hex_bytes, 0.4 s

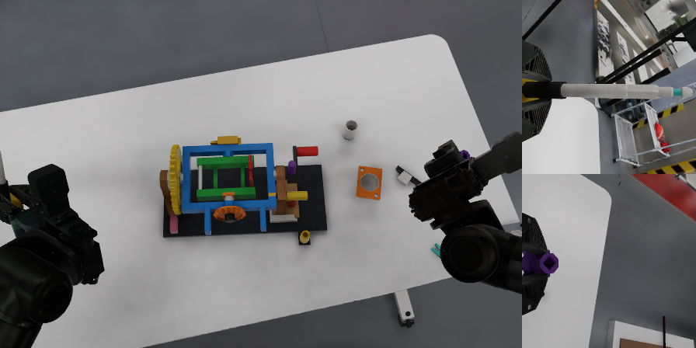R 367 912 388, 41 74 54, 52 30 -80, 22. L -471 926 325, -75 39 53, 66 46 59, 19. Camera 1099, 0 93 37, 100 0 0

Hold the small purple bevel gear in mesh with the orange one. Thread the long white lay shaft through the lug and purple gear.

68278065A8CD69F8DAE758A070F7AA7447BB9BDF43
